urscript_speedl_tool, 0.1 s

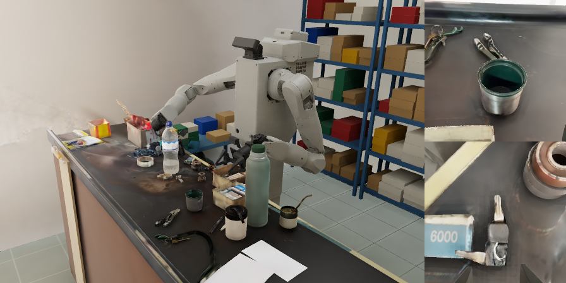R -163 789 1958, 61 77 -17, -27 1 -96, 31. L 51 683 1545, -78 35 -52, -57 -2 82, 89. Camera 844, 0 34 94, 100 0 0

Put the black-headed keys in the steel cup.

speedl(in_tool([0.000, -0.003, -0.003, 0.00, 0.00, 0.00]), a=5) # right
rq_move(164) # right
speedl(in_tool([0.000, 0.000, 0.000, 0.00, 0.00, 0.00]), a=5) # left
rq_move(2) # left
